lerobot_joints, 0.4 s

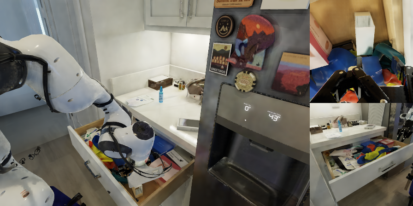R joints 2 -8 -25 -160 42 151 -115, 368 -102 -54, 21 32 -92, -80 60 3, 52. Camera -82 -460 581, 79 43 -45, 48 -88 0
{"j1.pos": 1.7, "j2.pos": -7.6, "j3.pos": -24.9, "j4.pos": -160.3, "j5.pos": 41.9, "j6.pos": 151.3, "j7.pos": -114.6, "grip.pos": 59}

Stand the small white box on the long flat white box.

{"j1.pos": 3.2, "j2.pos": -1.4, "j3.pos": -25.4, "j4.pos": -158.3, "j5.pos": 48.4, "j6.pos": 155.1, "j7.pos": -120.0, "grip.pos": 60}
